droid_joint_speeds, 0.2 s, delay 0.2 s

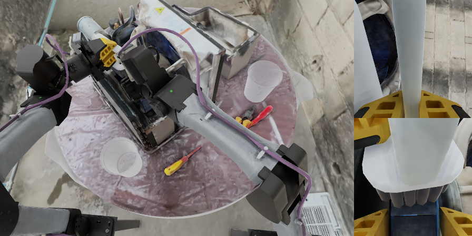R joints 51 126 122 -32 6 4, 405 155 240, 60 56 -58, 68 -73 1, 44. L joints 3 91 60 34 51 -100, 446 201 320, 67 -74 4, 8 12 99, 8. Camera 49 -21 736, 43 8 -90, 8 -100 -5

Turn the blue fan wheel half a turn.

[0.04, -0.61, -1.43, 0.77, 0.04, 0.05, 0.37, 0.00, 0.00, 0.00, 0.00, 0.01, 0.00, 1.00]
